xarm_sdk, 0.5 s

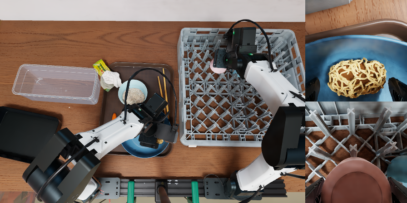R 483 -249 120, 58 -5 -81, -8 -100 1, 63. L 192 15 31, -8 -32 -94, -97 25 0, 73. Camera 63 34 792, 33 0 -94, 0 -100 0
right.set_servo_cartesian([483.0, -248.9, 119.9, 179.4, -35.8, -4.0])
right.set_gripper_position(555)
left.set_servo_cartesian([191.6, 14.8, 30.9, -179.8, -19.4, -104.6])
left.set_gripper_position(641)

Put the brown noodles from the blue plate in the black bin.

right.set_servo_cartesian([480.3, -247.0, 93.0, 179.9, -34.5, -3.8])
right.set_gripper_position(667)
left.set_servo_cartesian([191.7, 9.6, 17.6, -180.1, -20.1, -104.2])
left.set_gripper_position(596)
